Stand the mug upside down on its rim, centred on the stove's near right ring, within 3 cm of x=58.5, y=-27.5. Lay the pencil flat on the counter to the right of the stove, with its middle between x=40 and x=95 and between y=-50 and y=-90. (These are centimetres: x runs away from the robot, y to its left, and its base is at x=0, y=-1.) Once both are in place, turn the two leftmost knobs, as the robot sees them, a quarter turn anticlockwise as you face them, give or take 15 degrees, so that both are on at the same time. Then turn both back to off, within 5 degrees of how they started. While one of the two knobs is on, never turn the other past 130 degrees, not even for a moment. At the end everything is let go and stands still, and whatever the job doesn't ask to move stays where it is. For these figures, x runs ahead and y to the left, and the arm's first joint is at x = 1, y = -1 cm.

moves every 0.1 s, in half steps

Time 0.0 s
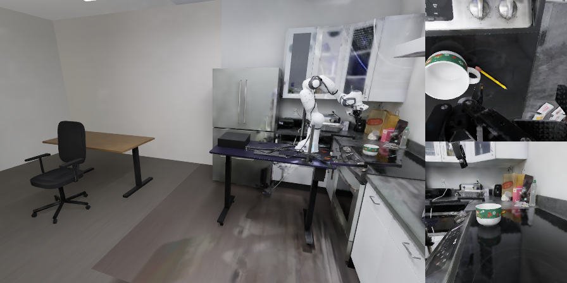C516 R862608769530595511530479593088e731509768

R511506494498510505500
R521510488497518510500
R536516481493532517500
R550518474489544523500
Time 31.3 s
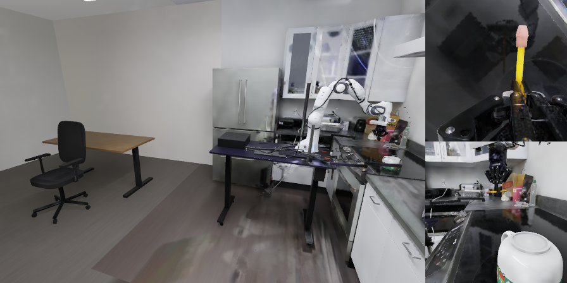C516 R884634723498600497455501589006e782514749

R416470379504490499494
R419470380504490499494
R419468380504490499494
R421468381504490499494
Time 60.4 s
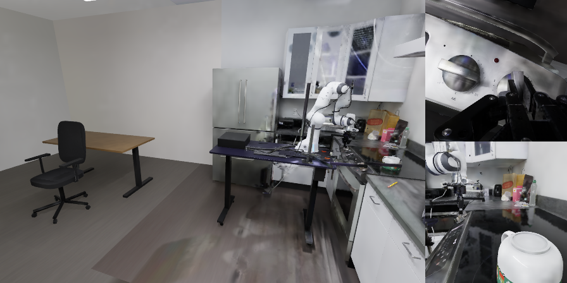C516 R852672789493599486499514599014e791517767

R503500497462432511490
R503500497460432512490
R503500497460434512490
R503500497459434510490
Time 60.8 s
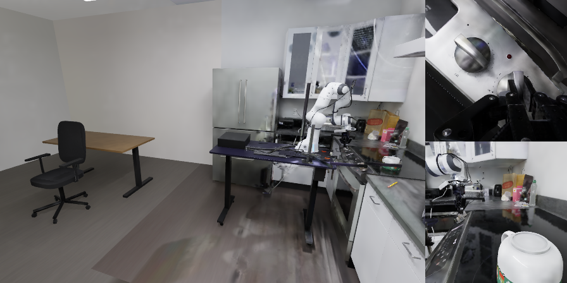C516 R852672788496595468465528589014e792518770

R505500496461434509490
R505498496461434509490
R506498498461434509490
R506498498461434509490
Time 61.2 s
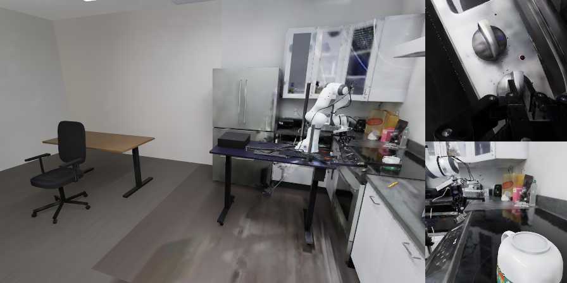C516 R853672788505588453436539566014e794520774

R506498498462436507490
R506498498468446505490
R506498498473458503490
R506500498479470501490
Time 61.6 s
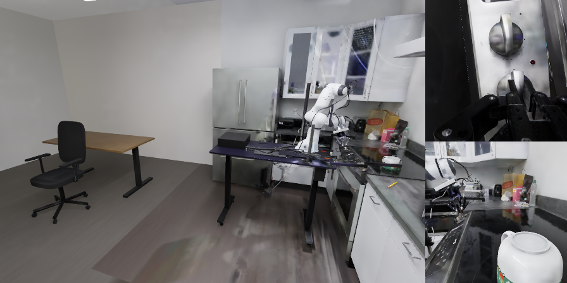C516 R853672788515582444420543542014e794521777

R504500499485478499490
R504500499489486498490
R504500499490492497490
R504500499492494496490
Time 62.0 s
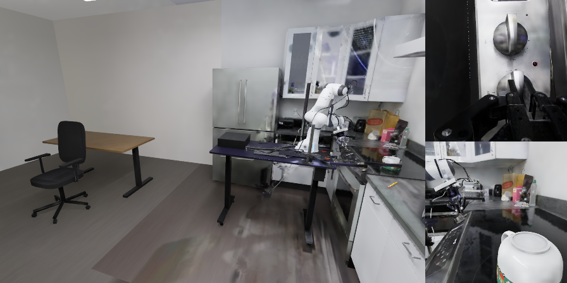C516 R853672788517580443417543536014e794521778

R504500499492496496490
R504500499492496496490
R504500499494498496490
R504500499
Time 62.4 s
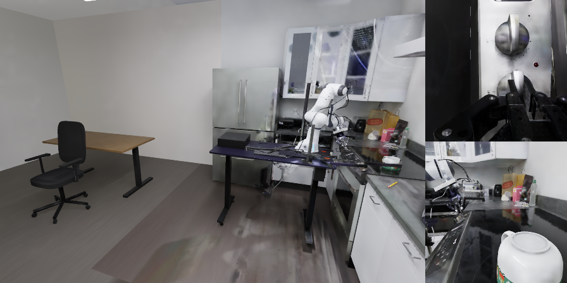C516 R853672788518579442416544533014e794521779

R504500499
R504500499
R504500499504514494490
R502500499510528492490
R503500501520548489490
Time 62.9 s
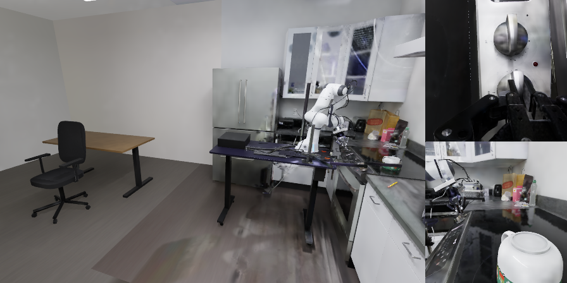C516 R853672788518580442418544536014e794521779

R503502501528562488490
R501502502534570488490
R501502502536572488490
R501502502538572487490
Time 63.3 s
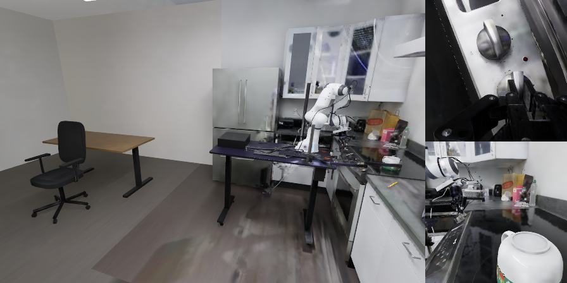C516 R853672788503587451438540567014e794520775

R501502504535572486490
R501502504537574485490
R501502504537574485490
R503502503537574485490
